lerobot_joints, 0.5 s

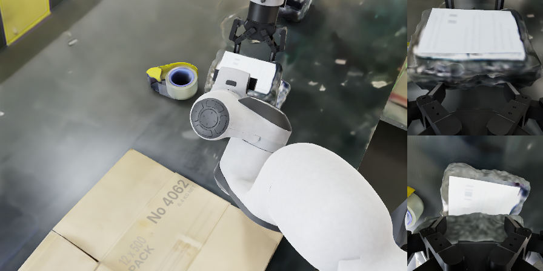R joints -20 26 -1 -105 19 119 1, 576 -488 139, -7 33 -94, -98 -22 0, 85. L joints -48 51 -3 -78 -60 160 35, 541 -331 127, 15 -68 -72, -98 -22 0, 85. Camera 305 221 876, 29 -48 -83, -86 -52 0
{"right_j1.pos": -20.3, "right_j2.pos": 26.3, "right_j3.pos": -0.8, "right_j4.pos": -105.1, "right_j5.pos": 18.8, "right_j6.pos": 119.2, "right_j7.pos": 0.7, "right_grip.pos": 100, "left_j1.pos": -48.4, "left_j2.pos": 51.5, "left_j3.pos": -2.6, "left_j4.pos": -77.7, "left_j5.pos": -59.6, "left_j6.pos": 159.8, "left_j7.pos": 34.9, "left_grip.pos": 100}

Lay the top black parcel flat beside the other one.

{"right_j1.pos": -15.7, "right_j2.pos": 20.0, "right_j3.pos": 1.6, "right_j4.pos": -116.0, "right_j5.pos": 22.6, "right_j6.pos": 126.2, "right_j7.pos": 9.2, "right_grip.pos": 100, "left_j1.pos": -38.2, "left_j2.pos": 43.3, "left_j3.pos": -8.3, "left_j4.pos": -90.0, "left_j5.pos": -64.9, "left_j6.pos": 155.9, "left_j7.pos": 51.6, "left_grip.pos": 100}
